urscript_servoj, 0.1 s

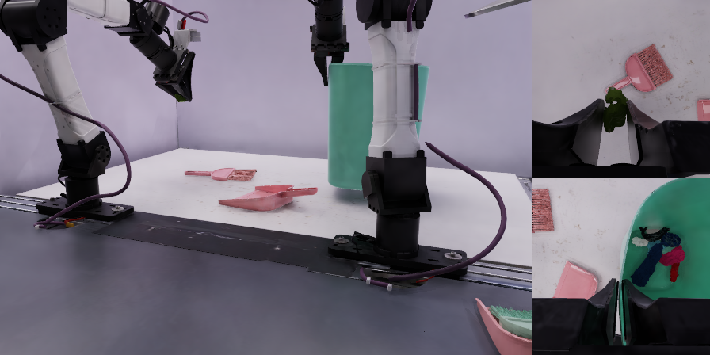R joints 34 99 109 -66 14 17, 344 -102 265, 58 12 -80, 23 -97 3, 3. L joints 0 68 61 -29 12 8, 345 275 220, 78 -20 -59, -24 -97 1, 26. Camera -676 -364 280, 90 37 -23, 38 -93 0
servoj([0.6006, 1.7231, 1.9026, -1.1527, 0.2409, 0.2899]) # right
rq_move(245) # right
servoj([0.0043, 1.1947, 1.0621, -0.5098, 0.2041, 0.1371]) # left
rq_move(178) # left

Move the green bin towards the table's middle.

servoj([0.7118, 1.8957, 2.1349, -1.1990, 0.3115, 0.3096]) # right
rq_move(255) # right
rq_move(255) # left
